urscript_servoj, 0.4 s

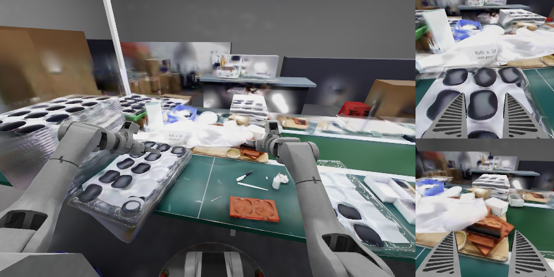R joints -67 -1 0 -101 0 -54 -1, 515 -247 164, 90 -3 -44, -2 -100 2, 119. L joints 62 30 1 -95 -9 64 -33, 466 310 140, 73 -25 -64, -32 -95 0, 83. Base. Camera -236 24 613, 87 0 -50, 0 -100 0
servoj([-1.1779, -0.0130, 0.0074, -1.7683, -0.0065, -0.9490, -0.0112]) # right
rq_move(2) # right
servoj([1.0772, 0.5273, 0.0104, -1.6577, -0.1548, 1.1107, -0.5684]) # left
rq_move(79) # left
set_base([0.000, 0.000, 0.0000])

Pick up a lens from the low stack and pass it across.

servoj([1.0683, 0.5419, 0.0324, -1.6033, -0.1548, 1.0526, -0.5987]) # left
rq_move(76) # left
set_base([0.000, 0.000, 0.0005])
